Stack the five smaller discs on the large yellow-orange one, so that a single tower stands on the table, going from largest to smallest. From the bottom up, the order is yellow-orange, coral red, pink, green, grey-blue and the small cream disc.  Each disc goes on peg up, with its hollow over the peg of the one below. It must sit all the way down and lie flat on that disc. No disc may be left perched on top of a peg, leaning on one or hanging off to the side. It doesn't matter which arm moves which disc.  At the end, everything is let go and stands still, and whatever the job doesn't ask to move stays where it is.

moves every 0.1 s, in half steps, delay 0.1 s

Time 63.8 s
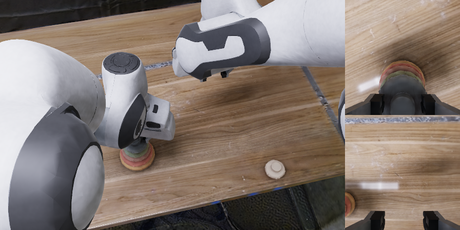C557 R530680390501600500598499522041e566566296 L479706364500600500599500483044e461574282

R602560405500508500500 L498452489
R613568395502508500500 L498432489
R618572390502508502500 L487418477500496500500
R618576388502506502500 L477414464500492500500
R617576392502506502500 L452422437500486498500
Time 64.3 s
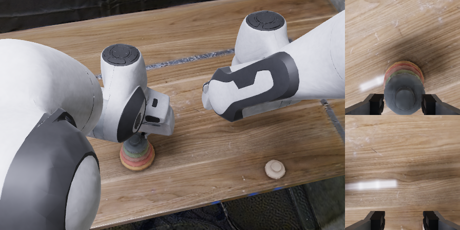C557 R550695372501600499599499514041e571564291 L478698364499600500599501484041e460570277

R614578396502506500500 L431430410501480496500
R599572411502506500500 L407438382499474496500
R584568424502506500500 L394440365499470496500
R555560453 L390440356501470494500
R536558475 L390440354503470495500
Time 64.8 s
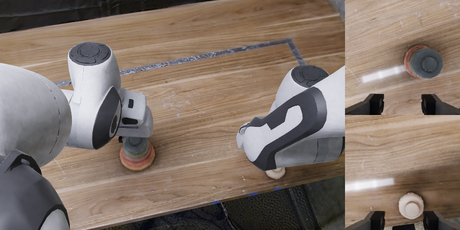C557 R568708353500600501600500508041e574564291 L462688351497600499600503499041e458564260

R517544496 L393442352503472495500
R507534506 L395446353504474493500
R500522510 L408452366504476493500
R499516514 L422460379504478493500
R499512514 L445470402504484493500
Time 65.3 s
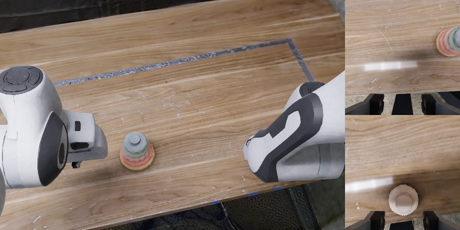C557 R570712351501600501600499507041e573565295 L441680329498600498598503518041e457560237

R499512514 L461480422503488495500
R501512515 L481490445503494495500
R501510513 L494496462
R500508510 L500498471
R499504506 L501500478
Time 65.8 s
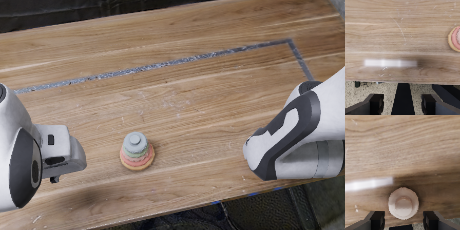C557 R570713353500600500600500509041e573566297 L436677322498600499597502524041e458560227

L501498478
L502498480
R500496498 L503496484
R500496498 L504496491
R500496498 L503496497
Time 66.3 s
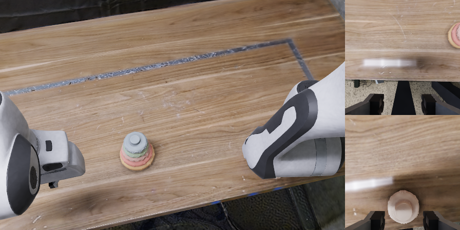C557 R570714353501600500600499509041e573567298 L436677319500600499597500523041e458561224

R500496498
R500496498 L501502504
R500496498 L501502504
R500496498 L499504504
R500496498 L499504504
R500496498 L499504504
R500496498 L499504504
R500496498 L499504504
R500496498 L499504504
R500496498 L499504504
R501496496 L499504504
R501498496 L499502504
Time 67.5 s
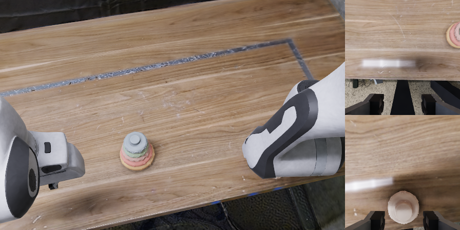C557 R570714354500600501600500509041e573566298 L436677319500600500597500523041e459561223

R501498494 L499502506
R501500494 L499500506
R501500496 L499498506
L499498504
hold
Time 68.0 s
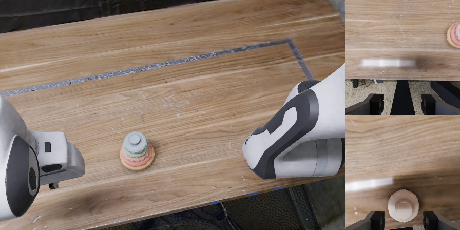C557 R570714353500600500600500509041e573566297 L436677320501600499597500523041e459561224

hold
R502516498
R503532497
R502544498
R500556500
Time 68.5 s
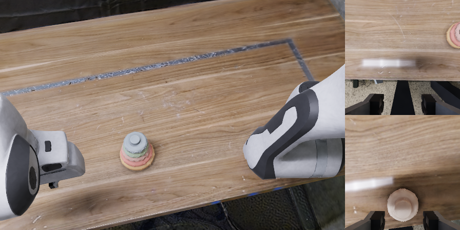C557 R571714352500600501600500509041e573567299 L436677320500600499597500523041e459561224

R500558500
R498556502
R497544505
R496534509
R495524513
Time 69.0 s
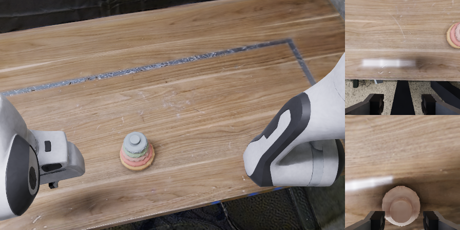C557 R571720350501600500600499509041e573569304 L436677320500600499597500523041e459561224

R495520515
R494520517
R494520517
R495520515
R498516510
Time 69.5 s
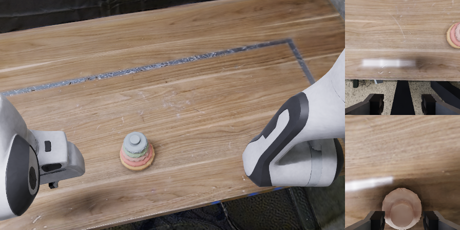C557 R571721351500600501600500509041e573571306 L436677320500600499597500523041e459561224

R499512506
R500504502
hold
R500494498
R498494498
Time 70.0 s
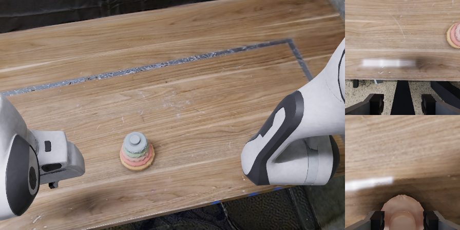C557 R571723353500600500600500509041e572572309 L436677320500600499597500523041e459561224

R498494498
R498494498
R500494498
R500494498
R500494498
R500494498
R500494498
R500494498
R501496496
R501498494
R501498494
R501500494
R501500496
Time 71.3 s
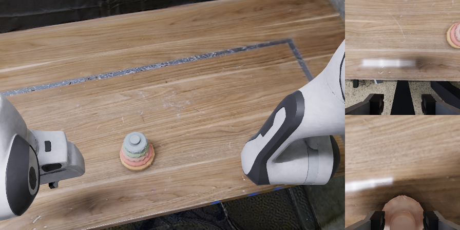C557 R571723352500600501600500509041e572572308 L436677320500600499597500523041e459561224

R501500496
hold
hold
hold
hold
R500500500498500500460
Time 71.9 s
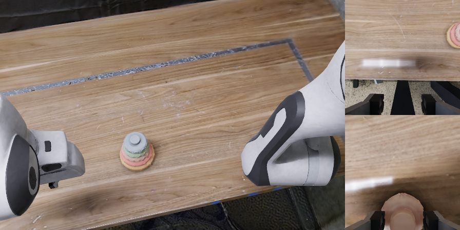C557 R571723352500600500600500509041e572572308 L436677320500600499597500523041e459561224

R500500500498500500460
R500500502498500500475
R500500502500500500480
R499500504500500500480
R500500502500500500480
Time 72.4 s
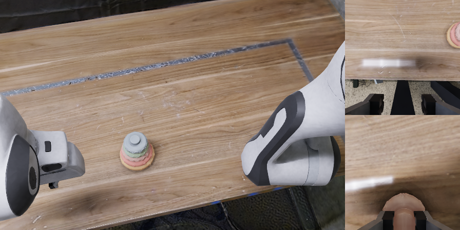C557 R571722352500600500600500509020e572571307 L436677320500600499597500523041e459561224

R497484503
R493466503
R470444506500492500490
R445428509502484500490
R403420512502476500490
R373418512502470500490
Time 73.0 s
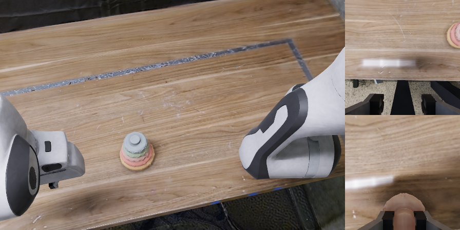C557 R565714354500600499599501516020e571567299 L436677320500600499597500523041e459561224

R350426513502470498490
R337432518502470498490
R329442525501470496490
R328450529501470496490
R327458532501470496490
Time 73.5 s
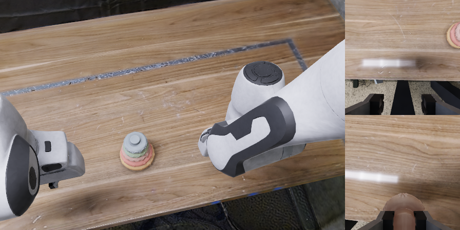C557 R535700355499600499593502537020e568563287 L436677320500600499597500523041e459561224

R329462533501470496490
R327470534501470496490
R324480538501470494490
R320494539501470494490
R315504542499468494490
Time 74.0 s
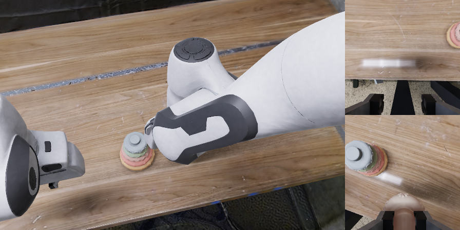C557 R500688359498600500580501559020e560565289 L436677320500600500597500523041e459561224

R334528540499470496490
R352546540499472496490
R398566535501480496490
R434578531501486494490
R466566525501492494490
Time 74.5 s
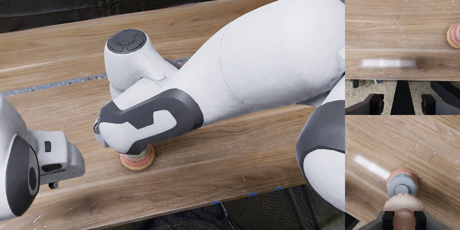C557 R480691361499600499571502570020e552570296 L436677320500600500597500523041e459561224

R479548520503496497490
R484530517
R486520515
R486516515
R488518516
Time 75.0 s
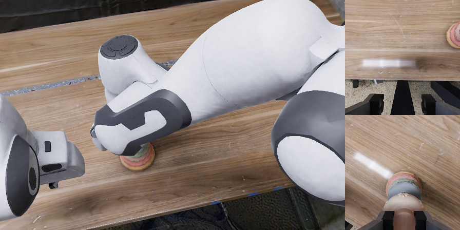C557 R479695362500600498570501571020e549574300 L436677320500600500597500523041e459561224

R489518512
R490518508
R493514505
R495506503
hold
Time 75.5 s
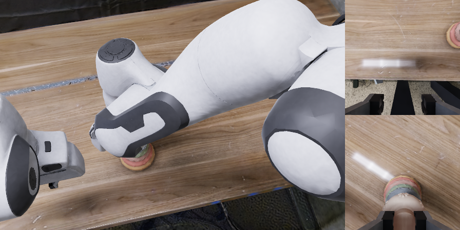C557 R477698364500600500570500572020e547575302 L436677320500600500597500523041e459561224

R500494500
R502494498
R505494497
R505496497
R505496497
R505496497
R505496497
R505496497
R505496497
R505496497
R505496497
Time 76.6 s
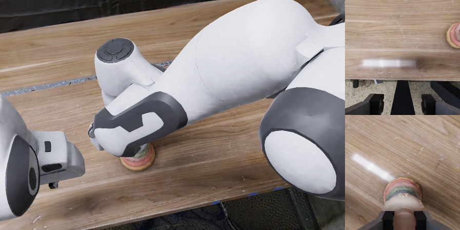C557 R477697365500600500570500571020e547575302 L436677320500600500597500523041e459561224

R505498495
R505500495
R505500495
R503500497
hold
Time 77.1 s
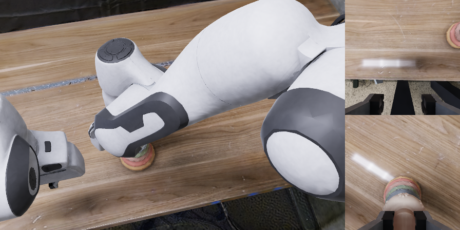C557 R477697364500600500570500571020e547575302 L436677320500600500597500523041e459561224

R502506498
R503512497
R503518497
R500522500
R498524502
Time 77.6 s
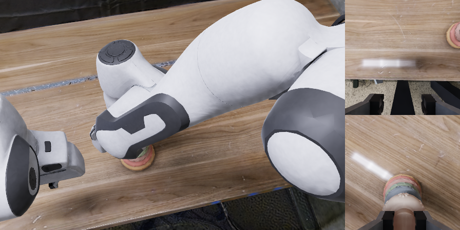C557 R479698363501600500570499571020e547575302 L436677320500600500597500523041e459561224

R493528505
R493524503
R492522500
R491520502
R491518504
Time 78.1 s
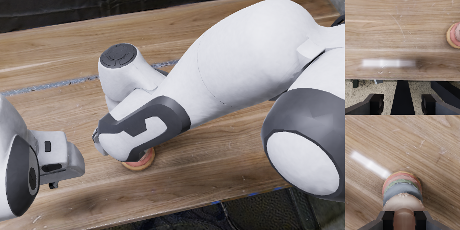C557 R479700362502600499570499572020e547575302 L436677320500600500597500523041e459561224

R490516506
R490516506
R490516506
R493514505
R495510503
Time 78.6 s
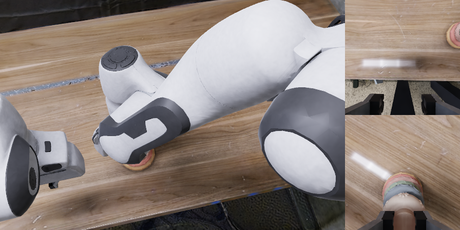C557 R479701362500600500570500571020e547575302 L436677320500600500597500523041e459561224

R495504503
R495498503
R495496503
R497496503
R497498503
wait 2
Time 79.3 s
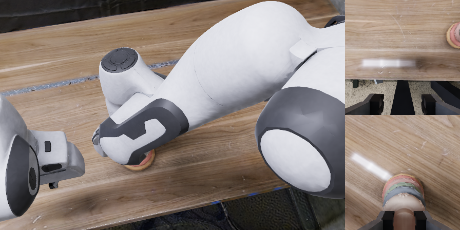C557 R478702363500600501570500571020e546576303 L436677320500600500597500523041e459561224

hold
hold
hold
hold
R502498500498500500522
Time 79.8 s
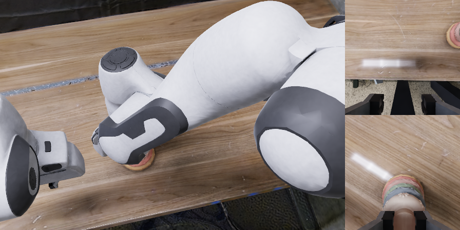C557 R478702363500600500570500571020e546576303 L436677320500600500597500523041e459561224

R502498500498500500522
R500500500498500500521
hold
hold
hold
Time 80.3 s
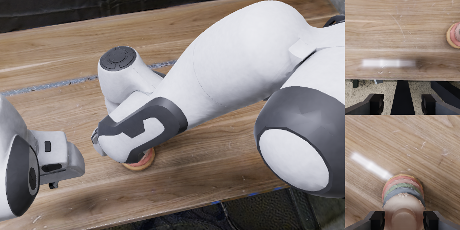C557 R478702363501600500570500571041e546576303 L436677320500600500597500523041e459561224

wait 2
R503486497
R506472493
R506452493
R506432493
R514420485
R520416476
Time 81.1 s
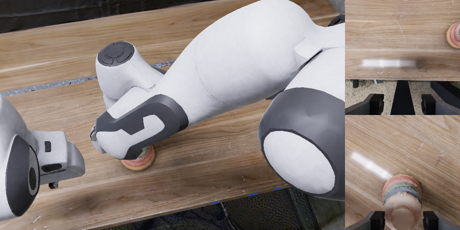C557 R478697364502600500570499571041e548574301 L436677320500600500597500523041e459561224

R543426452
R566436430
R592448407
R611454393
R611460395
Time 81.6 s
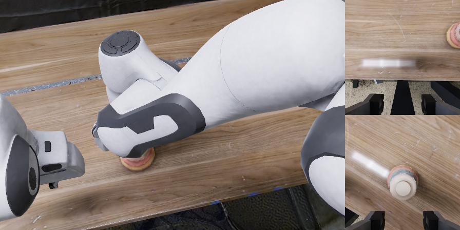C557 R485687356502600499571499570041e555568291 L436677320500600500597500523041e459561224

R603464401501496504500
R585472420503496505500
R567478437503496505500
R546486457503496507500
R531492472503498507500
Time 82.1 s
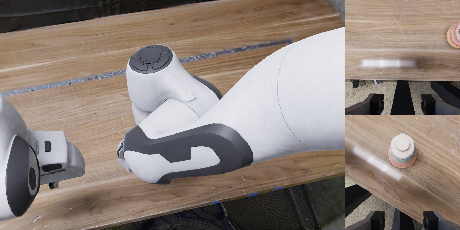C557 R498682343503600499571499571041e564562278 L436677320500600500597500523041e459561224

R520496484503498507500
R515500487503498507500
R515500489503498507500
R515500489503498507500
R515498489
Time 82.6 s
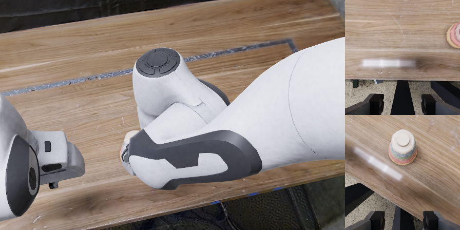C557 R499682342501600499571500571041e566561275 L436677320500600500597500523041e459561224

R512494492
R507494495
R500494498
hold
R496502501
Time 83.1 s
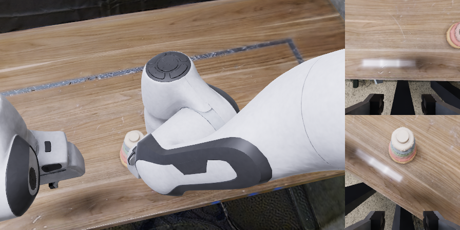C557 R501681341500600500570500571041e568561273 L436677320500600500597500523041e459561224

R498504502
R498504502
R498504502
R498504502
R498504502
R498504502
R498504502
R498504502
R498504502
R497504503
R497502503
R497500503
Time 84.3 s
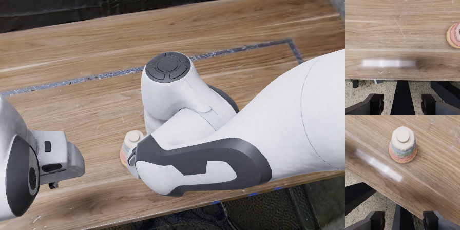C557 R501682341500600500570500571041e568561273 L436677320500600500597500523041e459561224

R497498503
R497498505
R497498503
R497498503
hold
hold
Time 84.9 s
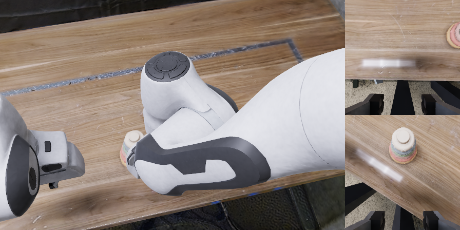C557 R500681341500600500570500571041e568561274 L436677320500600500597500523041e459561224

hold
hold
hold
hold
hold
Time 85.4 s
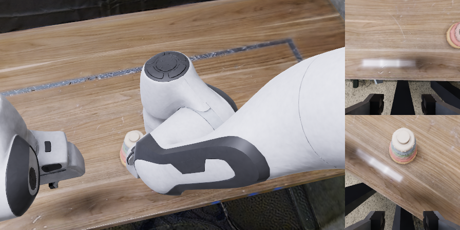C557 R500681341500600500570500571041e567561274 L436677320500600500597500523041e459561224

hold
hold
hold
hold
hold
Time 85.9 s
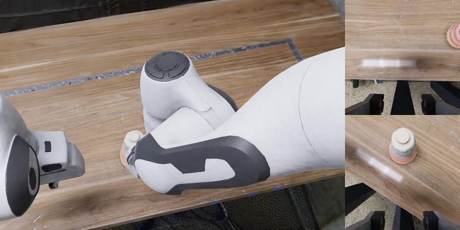C557 R500681341500600500570500571041e567561274 L436677320500600500597500523041e459561224

hold
hold
hold
hold
hold
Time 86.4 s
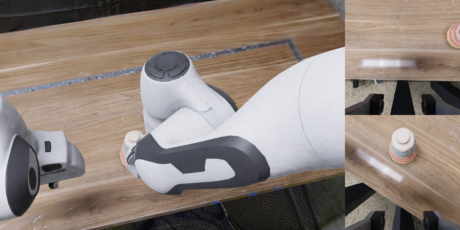C557 R500681341500600500570500571041e567561274 L436677320500600500597500523041e459561224

done
